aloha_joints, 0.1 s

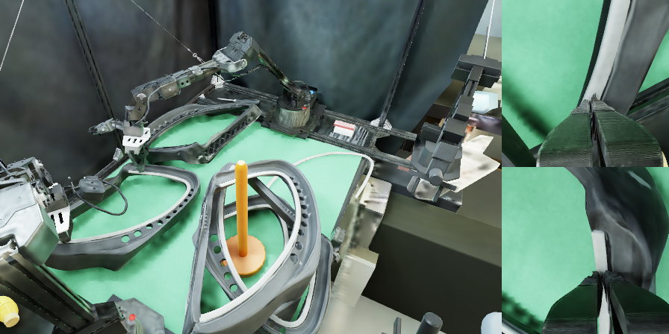R joints -32 41 -34 13 63 25, 268 70 83, 1 36 -93, 51 -80 -31, 0. L joints 62 -9 37 1 60 91, 250 345 91, 2 0 -100, -86 51 -1, 0. Camera -335 523 723, 34 -65 -68, -89 -47 1
[1.086, -0.159, 0.649, 0.015, 1.055, 1.594, 0.00, -0.552, 0.716, -0.588, 0.219, 1.107, 0.435, 0.00]

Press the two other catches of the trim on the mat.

[1.091, -0.139, 0.657, 0.013, 1.047, 1.591, 0.00, -0.551, 0.730, -0.593, 0.217, 1.116, 0.434, 0.01]
